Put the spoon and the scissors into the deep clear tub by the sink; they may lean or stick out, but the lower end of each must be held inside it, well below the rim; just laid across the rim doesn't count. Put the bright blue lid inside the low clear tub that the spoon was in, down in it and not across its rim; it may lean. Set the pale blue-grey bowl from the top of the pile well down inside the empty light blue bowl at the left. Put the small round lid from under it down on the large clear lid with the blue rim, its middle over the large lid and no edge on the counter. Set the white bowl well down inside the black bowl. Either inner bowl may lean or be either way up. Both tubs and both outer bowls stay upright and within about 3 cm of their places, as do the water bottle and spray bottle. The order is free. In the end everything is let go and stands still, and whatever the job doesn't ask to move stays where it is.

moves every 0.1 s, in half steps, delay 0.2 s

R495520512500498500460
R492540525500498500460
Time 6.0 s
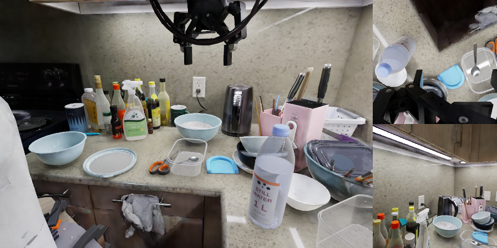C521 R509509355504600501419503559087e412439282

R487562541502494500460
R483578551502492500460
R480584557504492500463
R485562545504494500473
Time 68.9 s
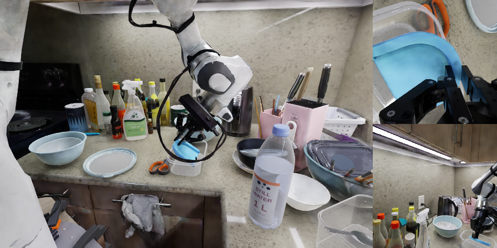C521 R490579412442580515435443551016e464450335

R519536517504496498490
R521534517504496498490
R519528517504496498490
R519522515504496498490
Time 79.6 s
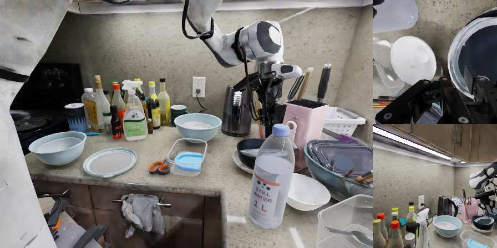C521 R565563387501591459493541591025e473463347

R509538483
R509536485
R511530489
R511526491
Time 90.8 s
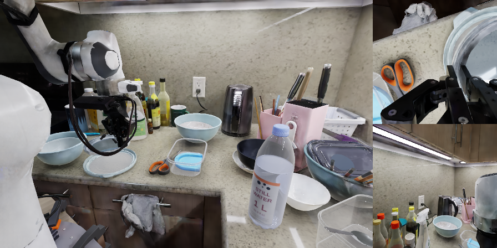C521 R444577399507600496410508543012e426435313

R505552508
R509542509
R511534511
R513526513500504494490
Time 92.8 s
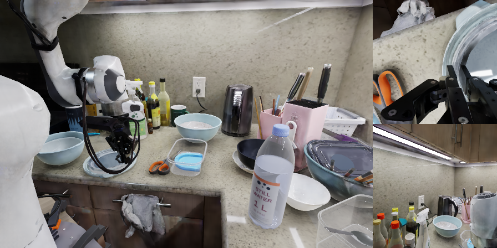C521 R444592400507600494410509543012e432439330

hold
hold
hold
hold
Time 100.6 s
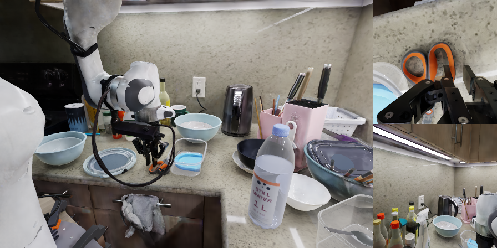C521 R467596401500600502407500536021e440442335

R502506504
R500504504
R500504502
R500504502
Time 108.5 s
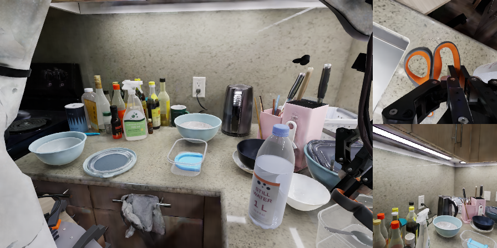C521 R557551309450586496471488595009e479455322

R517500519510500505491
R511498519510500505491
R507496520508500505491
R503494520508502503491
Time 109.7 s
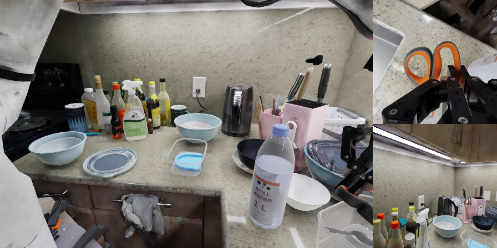C521 R561552312448586500471483594009e483458321

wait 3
R506514504
R512530507
R523552511500498498491
R533570512
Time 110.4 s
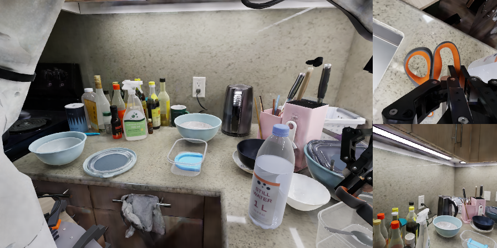C521 R561552312448585500471483594009e483459322

R541580511500496494491
R543578509500496494491
R538564506500496494491
R534552504
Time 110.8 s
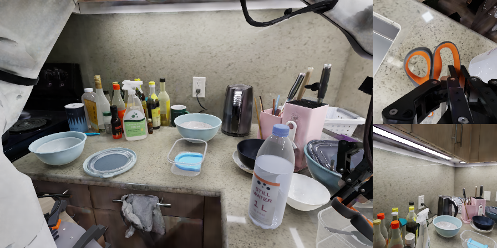C521 R563561315447585500470482594009e487463323

R532542504
R530534504500500494491
R528530502
R526526502
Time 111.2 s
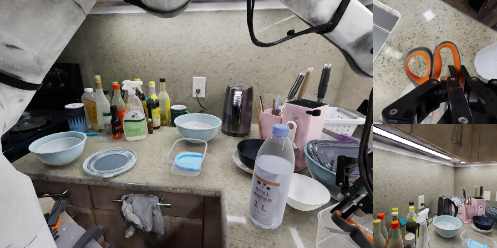C521 R566568316447585499469482593009e491468324

R524526500
R522526501
R522526503
R520524501
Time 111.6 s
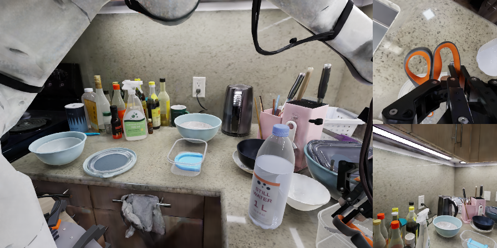C521 R568571316447585499469482593009e492471324

R518518501
R518514499
R516510499500500494491
R514508499500500494491
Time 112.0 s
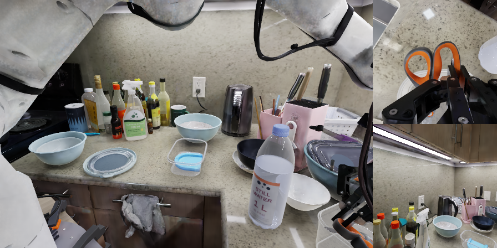C521 R568573317447585499469482593009e494472324

R514508499
R512508499
R510506499
R506504500
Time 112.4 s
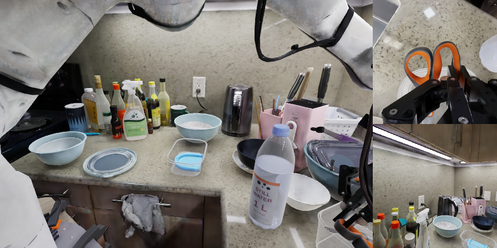C521 R569574317448585499469482593009e494473324

hold
hold
hold
hold
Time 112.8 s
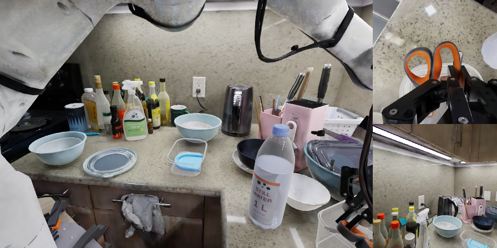C521 R571574317449586499468483593009e494473324

R498500500500502500514
R498500500500502500509
R498500500500502500509
hold
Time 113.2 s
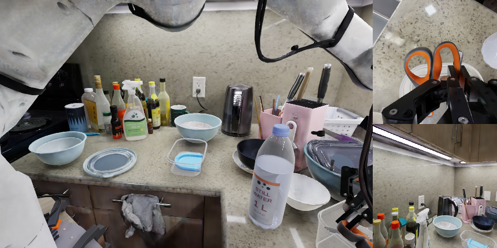C521 R571574317449586499468483593013e494473324

hold
hold
hold
hold
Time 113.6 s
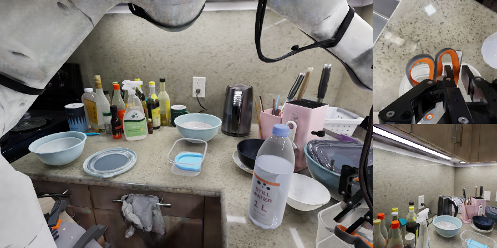C521 R571574317450586499469482593017e494473324

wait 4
R504478500
R508458499
R514432503498498500500
R514412507
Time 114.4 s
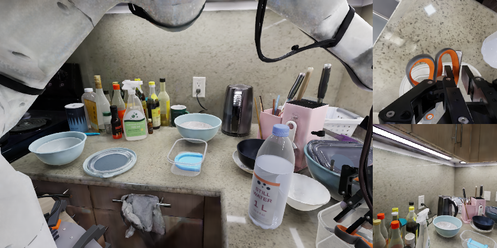C521 R571574317450586499469483594017e494472324

R510406527490484495500
R505408546483472491500
R496426566475462486500
R491444585473456484500
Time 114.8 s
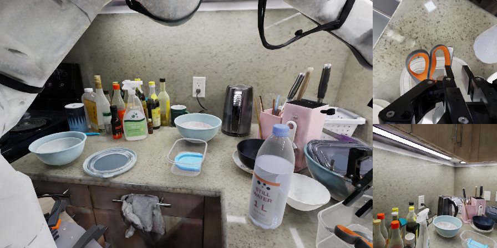C521 R574565319453588499467484593017e492470324

R490468563477466487500
R486488559477468485500
R488500555479466481500
R488502537483472485500
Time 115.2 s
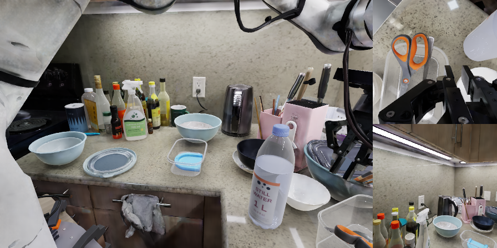C521 R574557332462590482450496586017e486465331

R481504547481470483500
R480506555481466479500
R481502541483472483500
R471508550483468481500
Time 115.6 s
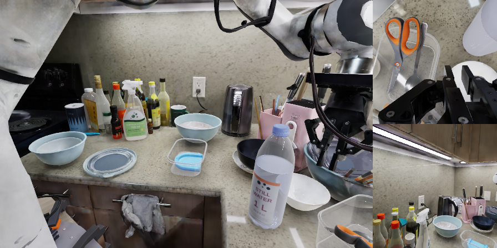C521 R574559341473591470438507578017e480463337

R467512552482466477500
R470510538485472481500
R457514541485470479500
R453518541484466477500
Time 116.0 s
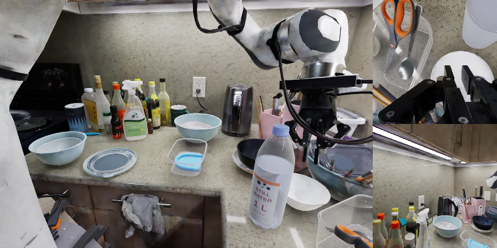C521 R572562351487591460429520567017e474460341

R458512529487472481500
R450516525489472481500
R453516517489472481500
R455516511489474481500
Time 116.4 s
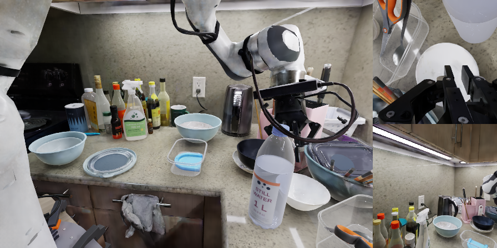C521 R567566359503589454423531556017e467456343

R460510505491478485500
R468508502493482488500
R476506498495486492500
R484504493495488492500
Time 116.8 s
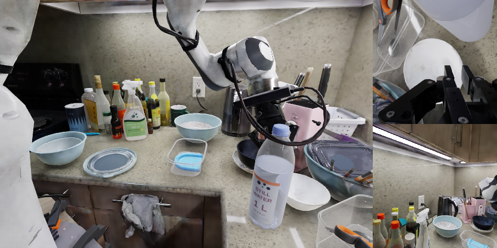C521 R561571363515586451421540546017e462453344

R488502493495490492500
R488500495496492494500
R488498495494492494500
R490498497494492494500
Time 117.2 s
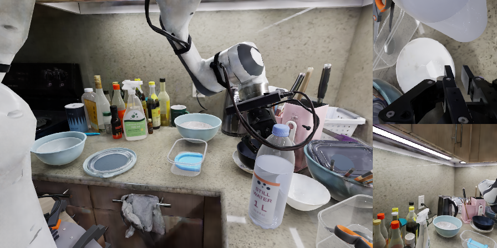C521 R558574364519586452420542543017e460452344

R492496497494492494500
R496494494496492494500
R501490492496492494500
R503486490496494496500
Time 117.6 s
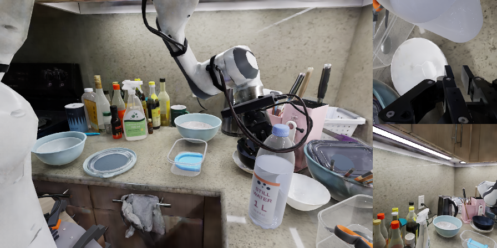C521 R556576365521585451420543541017e459452344

R503484490496494496500
R503484492496494496500
R501486492
R500492496
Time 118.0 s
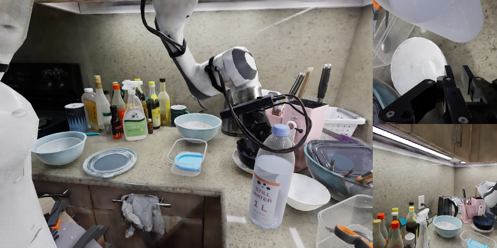C521 R556575365522584451420544540017e459452344

R500496498
hold
hold
hold
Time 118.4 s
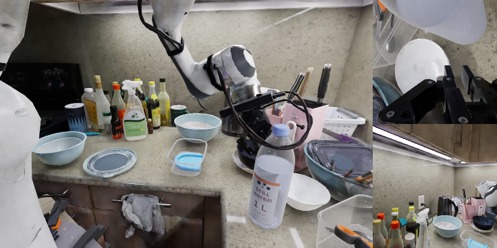C521 R555574364524584451419545538017e458451343

hold
R512520495500502500512
R521538491500502500512
R521538491500502500510
R525548490
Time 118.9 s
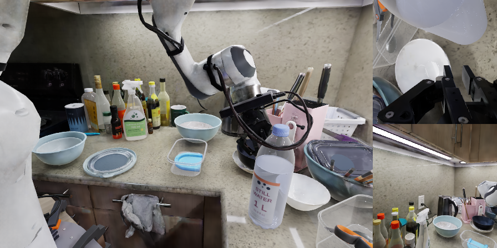C521 R556574364524584451420546538024e458451343

R527550490
R528548492
R528542494
R528536498
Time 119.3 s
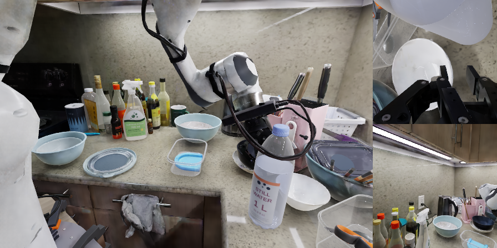C521 R558579362525584451420546538030e460453345

R526530502
R526528504
R524528504
R524530504
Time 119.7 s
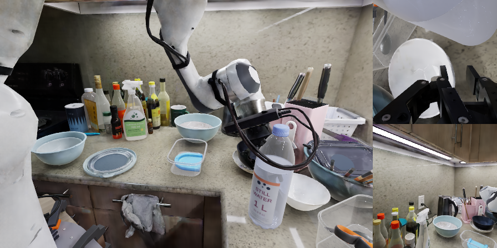C521 R559583360525583451420546538030e462455347

R522528505
R520524505
R518520507
R517516509
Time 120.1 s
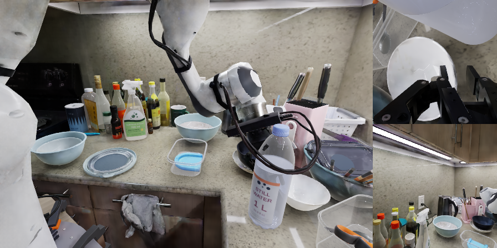C521 R560586360525583450420546537030e463457348

R515514509
R515514509
R512514507
R510514507
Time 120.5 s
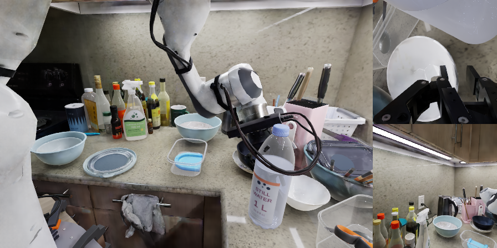C521 R561586360525583450420547537030e463457349

R506512506
R502506504
hold
R498496500
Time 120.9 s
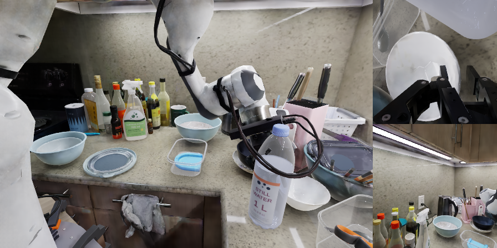C521 R563588361524584451421546539030e465459349

R496494498
R496494496
R496496496
R496496496
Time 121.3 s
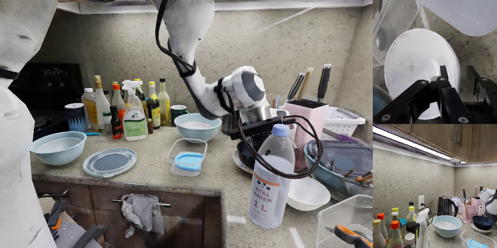C521 R563588361524584451420546539030e465460350

R496494496
R496494498
R496496498
R496496500
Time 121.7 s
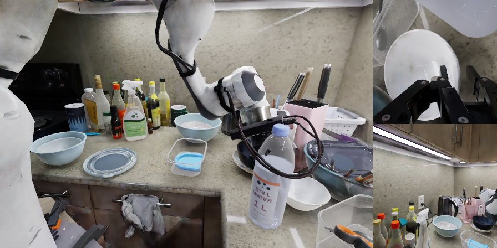C521 R563588361524584451420546539030e465460350

R496496500
R496496500
hold
hold
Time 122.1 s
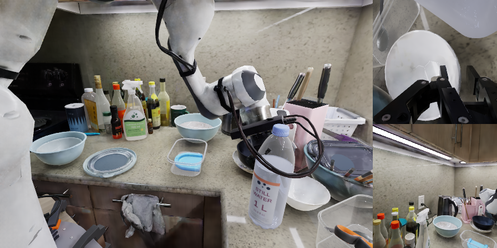C521 R563588361524584450420546539030e465459350

hold
R496502498
R498502498
R498502498500498500470
R498502498500498500470
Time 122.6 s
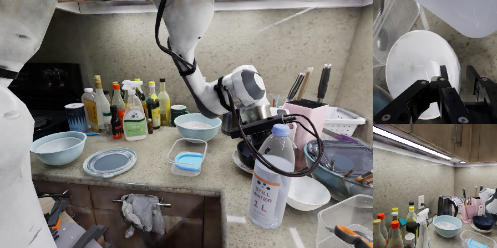C521 R563587361524584451420546539030e465459349

R498502498500500500473
R500500500500500500483
R500500502500500500493
R500500502500500500495
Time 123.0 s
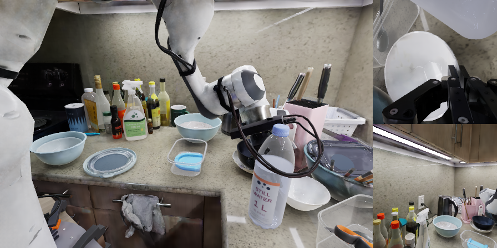C521 R563588361523584450420545539006e465459349

R500500502500500500495
R500500502500500500495
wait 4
R496482504
R491462509
R483452517
R476446526
R463438544
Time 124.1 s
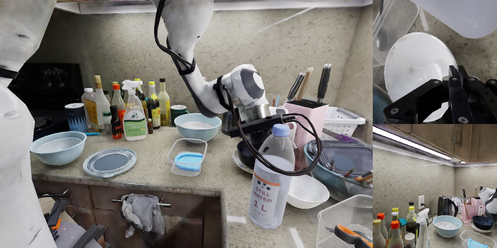C521 R562586362523584451420545539005e464458349

R452432561
R453412573
R459394581502502500495
R478388588504502504495
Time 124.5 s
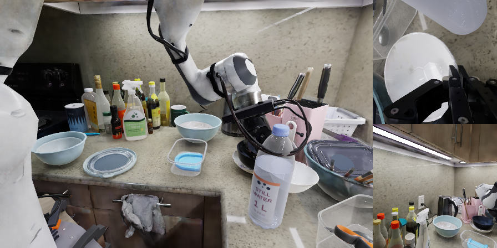C521 R556578369523584451418544537005e460454347

R492392593509502509495
R506418594507500514495
R516444591507500514495
R523470575503500512495
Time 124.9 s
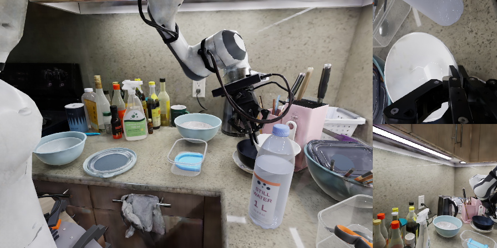C521 R550563382520586454417540539005e455451345

R528496568501500510495
R532512562501500508495
R534518556500500506495
R533518550498500506495
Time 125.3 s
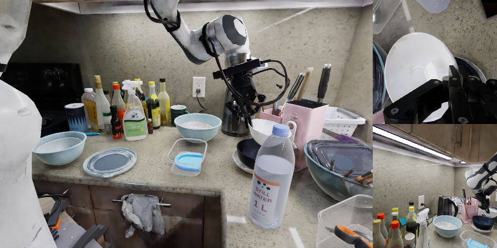C521 R549556394514590458414532539005e456453347

R531514542
R530510536498502504495
R528508526
R527508522
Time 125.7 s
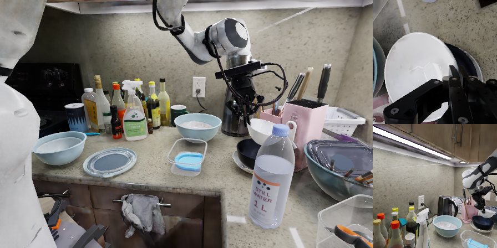C521 R550558400511590459412528539005e459457351

R525510520500502500495
R523510523500502502495
R523512523
R523510521
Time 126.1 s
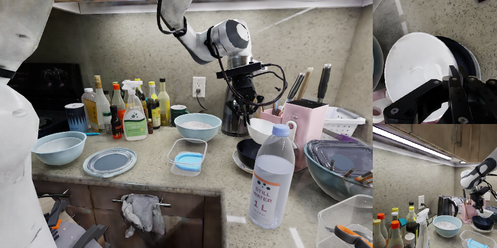C521 R550559403510591459412527539005e461459353

R525510514
R523508511
R522506507
R520506505
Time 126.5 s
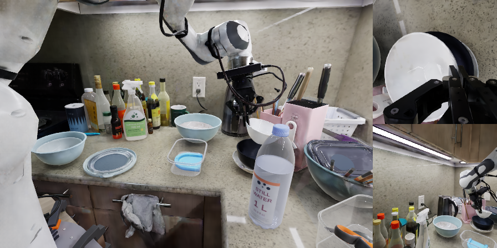C521 R551560405509591460412526539005e462461354

R520504505
R518504505
R514504503
R508502503
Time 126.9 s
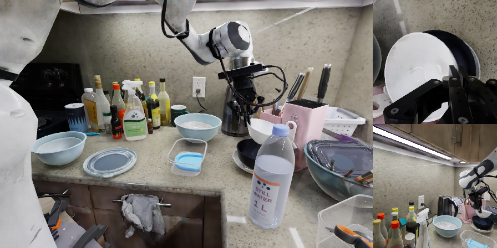C521 R552560406509591459412526539005e462462355

hold
hold
R496498500
R496498498
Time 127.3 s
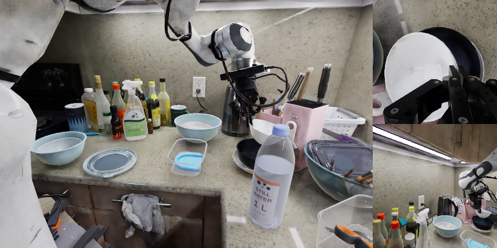C521 R554561406509591459412527540005e464464356

R498498498
R498498498
R498498498
R498498498
R498498498
R498498498
R498498498
R498498498
R498498498
R498498498
R498498498
R498500498
R498500498
R498500496
R498500496
R498518496
R498536498500504502495
R498558498502508502495
R502570502504512500495
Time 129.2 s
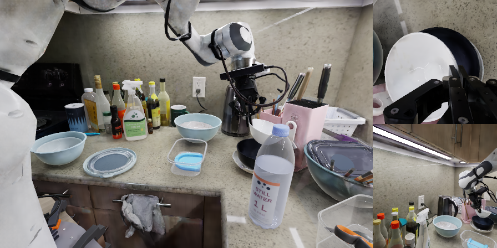C521 R553561406508591459412526540005e464464356

R508568505504512496495
R515566509504510494495
R515558511504508494495
R515550513504506494495
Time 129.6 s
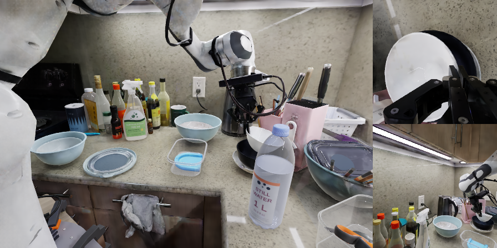C521 R551568405504591458413524543005e465466357

R515544511504506494495
R513538511504506494495
R513536511504504494495
R513536513504504494495
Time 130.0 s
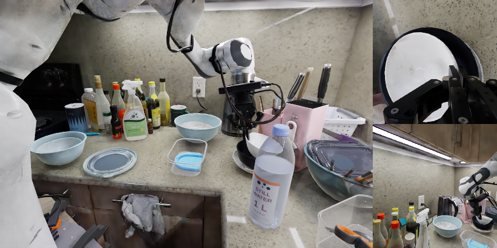C521 R552573405504591458413524544005e466468358

R513536513504504494495
R513536511504504494495
R513530511504504494495
R513524511504504494495
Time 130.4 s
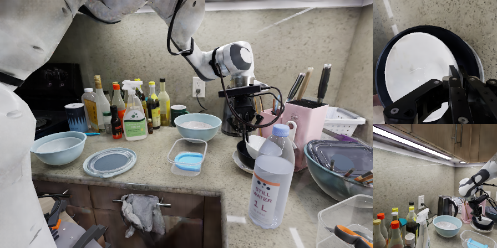C521 R552576405504591458414524544005e466469359

R513520511504504494495
R513518511506504494495
R510516507504504496495
R506512504
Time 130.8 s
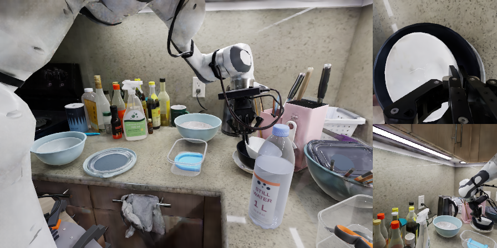C521 R552578405505591459414525545005e466470359

R504506502
hold
R502496502
R502496502
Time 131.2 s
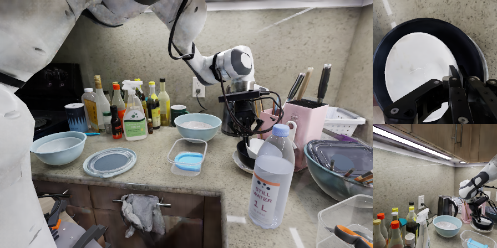C521 R553580406505591460415525546005e467470360

R502496502
R502496502
R502496502
R502496502
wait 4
